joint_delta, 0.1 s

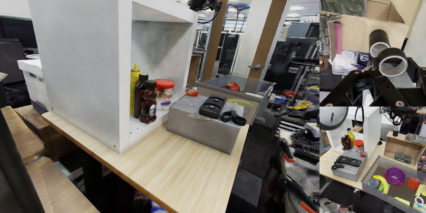R joints -23 20 1 -81 10 117 -30, 700 -246 356, 31 5 -95, -10 99 2, 46. Camera 310 588 313, 46 -79 -40, -84 -54 10

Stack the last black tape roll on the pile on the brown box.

R510561494556482499528460
